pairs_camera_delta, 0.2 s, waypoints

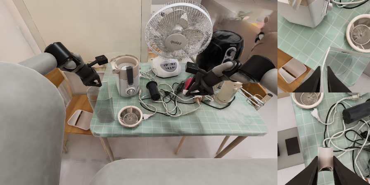R 216 -2 595, -56 47 68, 24 -70 68, 21. L -190 -40 656, 38 46 80, 54 59 -60, 10. Base. Camera 632, 0 -70 -72

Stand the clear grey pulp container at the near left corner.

R: position x=+0 y=+0 z=+0 rotation rx=-0.1 ry=-0.1 rz=+0.0 grip=-21 | L: position x=+1 y=-1 z=+1 rotation rx=+0.4 ry=+0.1 rz=+0.5 grip=+22 | base forward=+0 left=+0 turn_left=+0.0
